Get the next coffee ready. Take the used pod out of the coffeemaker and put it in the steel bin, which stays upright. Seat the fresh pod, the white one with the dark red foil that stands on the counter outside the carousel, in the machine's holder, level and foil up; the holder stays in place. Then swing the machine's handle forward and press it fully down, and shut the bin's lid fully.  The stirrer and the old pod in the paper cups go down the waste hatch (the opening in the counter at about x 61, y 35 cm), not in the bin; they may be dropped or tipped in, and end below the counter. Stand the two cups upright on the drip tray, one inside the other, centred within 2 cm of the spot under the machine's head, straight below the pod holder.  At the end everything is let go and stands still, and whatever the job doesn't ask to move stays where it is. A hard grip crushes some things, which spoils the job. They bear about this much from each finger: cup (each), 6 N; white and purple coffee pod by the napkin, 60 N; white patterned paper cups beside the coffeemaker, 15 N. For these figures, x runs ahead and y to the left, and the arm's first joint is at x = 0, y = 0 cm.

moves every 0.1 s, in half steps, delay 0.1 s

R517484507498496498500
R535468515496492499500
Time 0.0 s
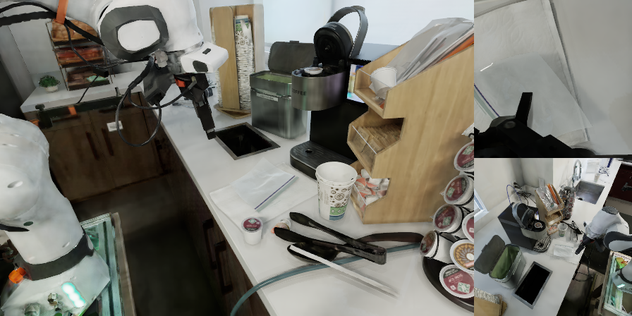C530 R478566411513597523475481595088e372473339

R566438530491486497500
R587418539487480496500
R605404546483476497500
R615402550482474499500
R618404552482474499500
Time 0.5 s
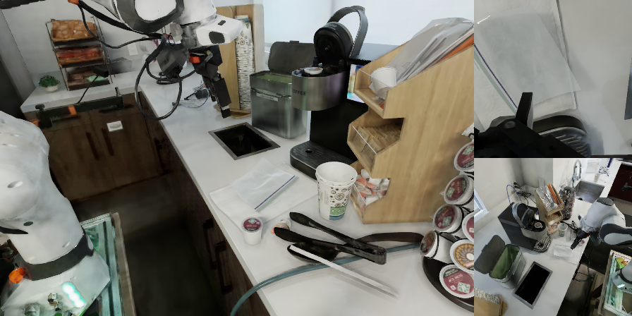C530 R490553417515597520465487593088e380470343

R620406552482476499500
R609420545484478501500
R600430541484480501500
R593442538486484500500
R589448536488486500500
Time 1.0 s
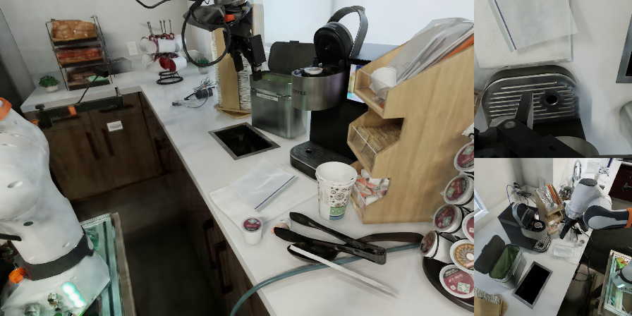C530 R508538426515598514454494589088e396468353

R589456536488486500477
R591460536490488500477
R593464538490488500479
R595470537492490501489
R597476539492492501500
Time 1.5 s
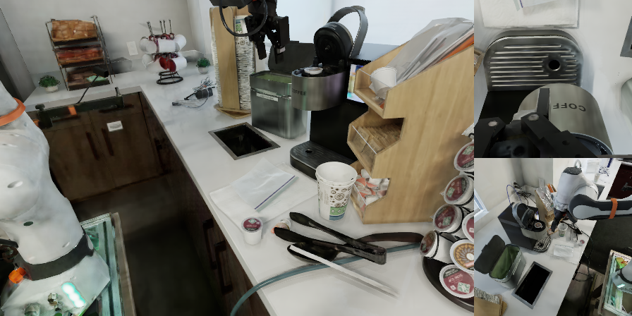C530 R523531433515598512449498586065e411469361

R599480539492494501500
R597486535494494501500
R588490532494496501500
R575492526494496501500
R555492514
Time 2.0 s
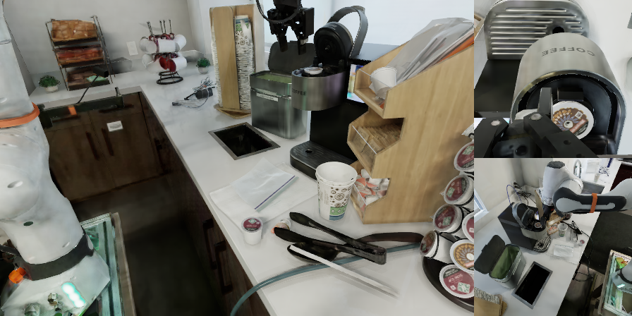C530 R537530440515598511447499585065e425474369

R544492509
R537490506
R535490505
R531492503
R529494502
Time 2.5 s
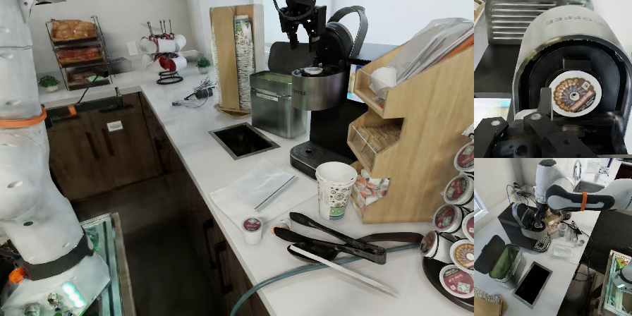C530 R543529443515598510447499585065e432478373

R529496502
R526496500
R526494500
R520494497
R515494494
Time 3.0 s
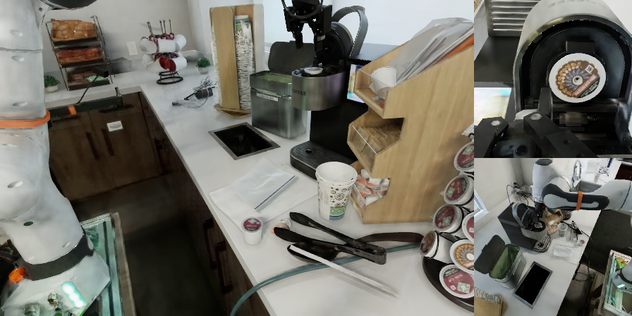C530 R547529445515598510447499585065e436480375

R511496492
R507496491
R504496489
R505496491
R503498493
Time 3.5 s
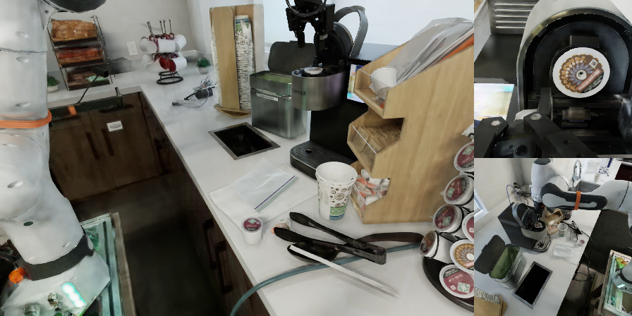C530 R548529444515599509446500584065e437482376

hold
hold
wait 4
R503518504
R505538505
R509554505
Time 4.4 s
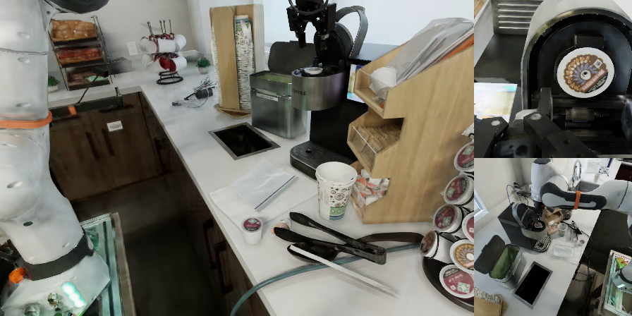C530 R548530444514599508446501584065e438482376

R511564506
R511564506
R509558505
R507548503
R504540501
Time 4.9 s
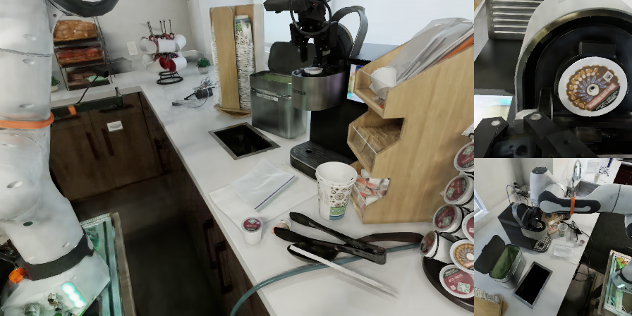C530 R550540445513599508446501584065e440483377

R502530502
R502524500
R500516500504502497474
R500512498504502497474
R500508498504502497477
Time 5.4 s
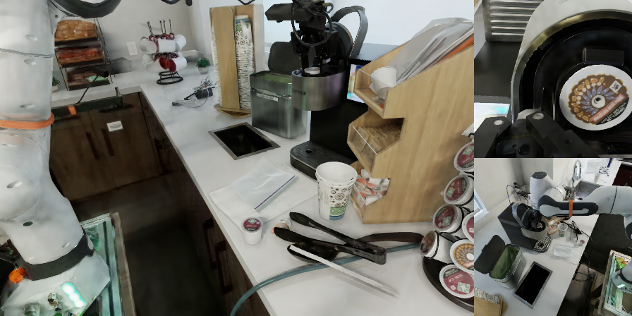C530 R551544445513599508446501584051e440484377

R498506500504502497486
R498506500504500497490
R498506500504500497490
R496506499502500498490
R491506497
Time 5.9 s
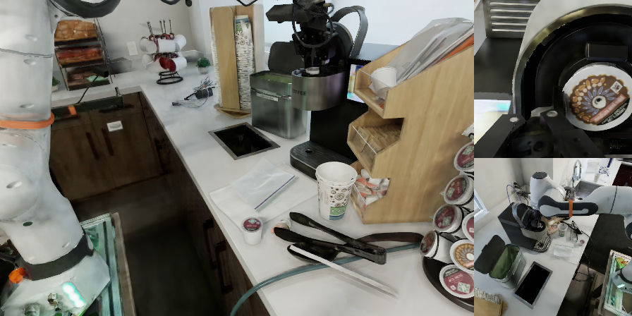C530 R552544445515599509446501584049e440483377

R491506497
R491506497
R491506497
R491484497
R491462497
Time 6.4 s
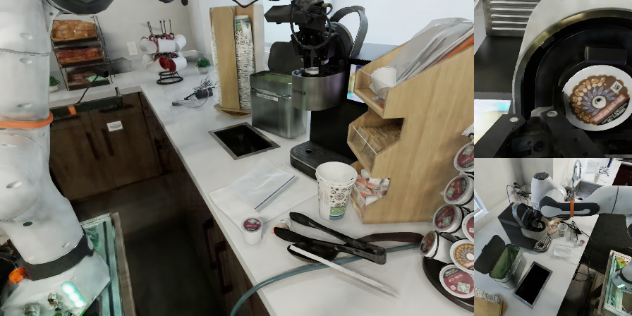C530 R551544445516598509446501584049e438482376

R491436497
R493410497
R496416499
R500434498
R502458502
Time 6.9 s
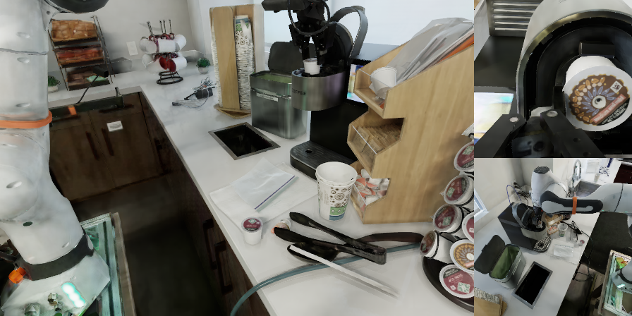C530 R549536444515598509446501584049e438482376

R505474503
R505478503
R507478505
R509478507
R513478508
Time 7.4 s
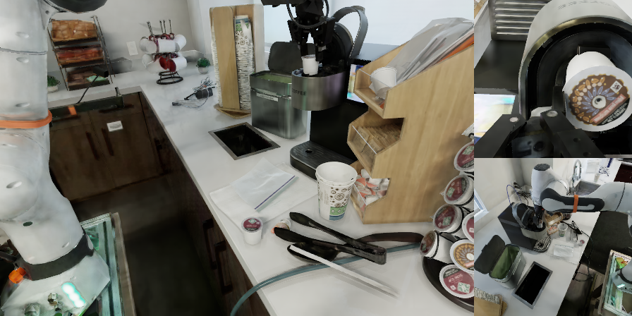C530 R548535443514599508446501584049e438482376

R514482510
R511486508
R507492505
R503496504
hold
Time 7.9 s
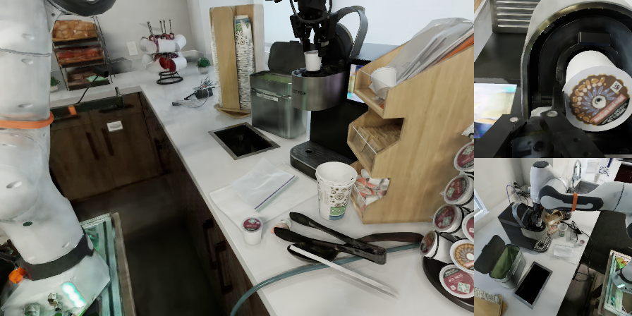C530 R550532444515599509446501584049e439483377

hold
R496500501
R496500501
R496500499
hold
R497500496
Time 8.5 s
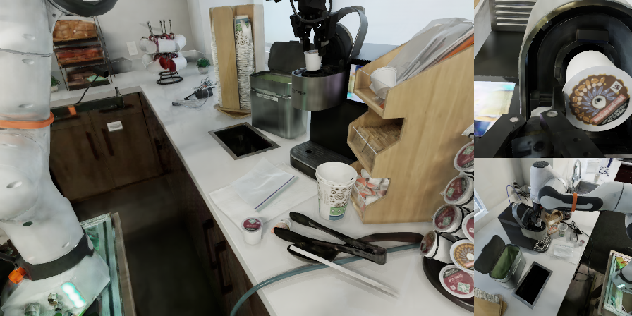C530 R550532445515599509446500584049e439483377

R497500496
R497500496
R484498517
R471496537502500498490
R457494560
R449492573503500495490
R446492580503500495490
R448492579503502493490
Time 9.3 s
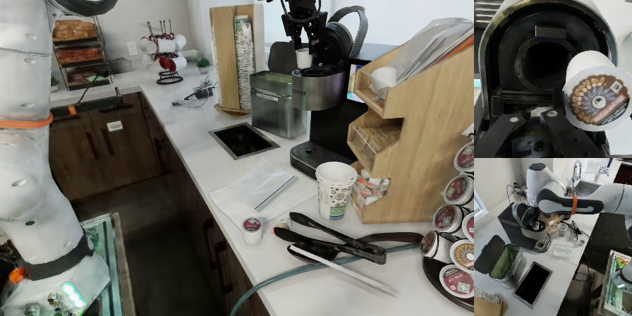C530 R543532455514598510443499583049e438483379

R454496578505502491490
R460498579504502489490
R466504578502502489490
R470506580502502488490
R479510584502500488490
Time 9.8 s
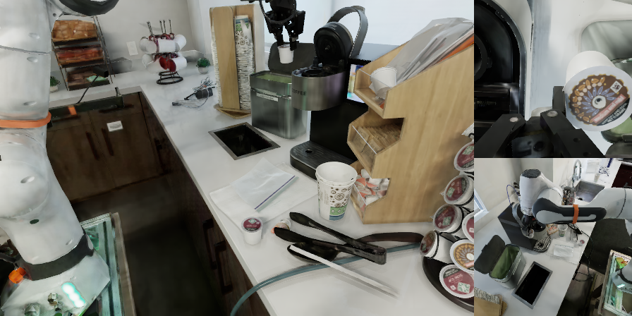C530 R533531473516598514441498581049e435483384

R488516589504500487490
R497520594504500487490
R505522596506500487490
R512520599506500485490
R514518603506500485490
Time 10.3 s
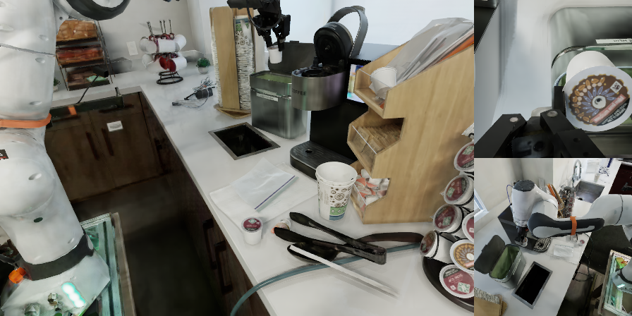C530 R529534487520597517439498579049e435486388

R516526601506500487490
R520534600506500487490
R528550589506500489490
R535562579506502489490
R540574562505504491490
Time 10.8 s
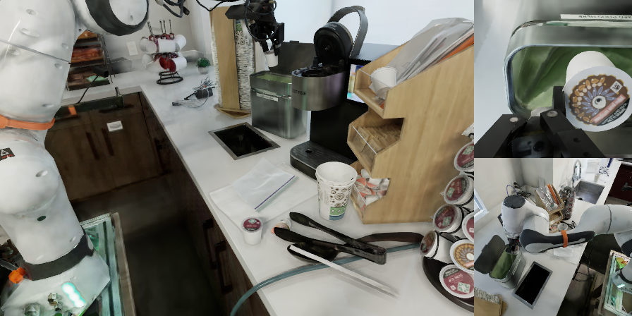C530 R528541502523595520436499577049e438493396

R544580550505504491490
R545584541503504493490
R546584535503504493490
R546580533503504493490
R541592528499506496490
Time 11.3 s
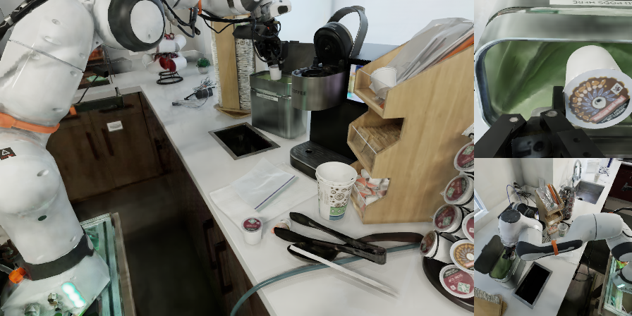C530 R534553510525594523436499577049e442501402

R538612524497504496490
R538628522496504499490
R533634517494504501490
R536606521497504496490
R536566521501504494490
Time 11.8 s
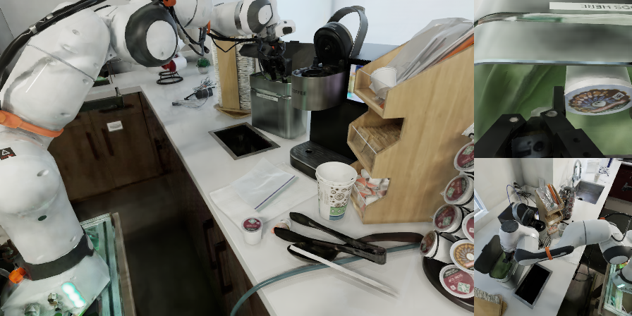C530 R537573512523595521436499577049e445508405

R531528515503504491490
R529516514503504491490
R526512512503504491490
R526516512501504492490
R526520512501504492490
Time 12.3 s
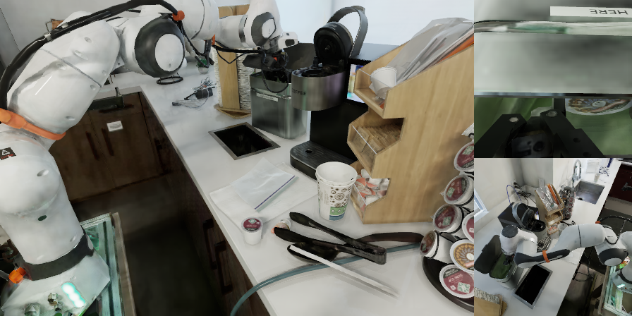C530 R539578514523595521436498577049e447514407

R526522512501504492490
R526522512501504494490
R524520512501504492490
R524516510501504492490
R522510509501504492490
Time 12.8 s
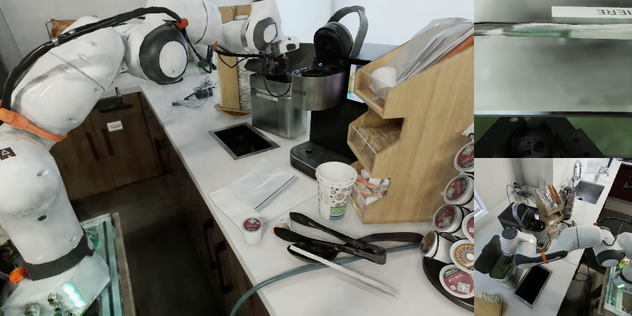C530 R540582515523595521436498577049e448516408

R519504507501504492490
R519500507501504492490
R519498505501504492490
R515500506501504494490
R509502505
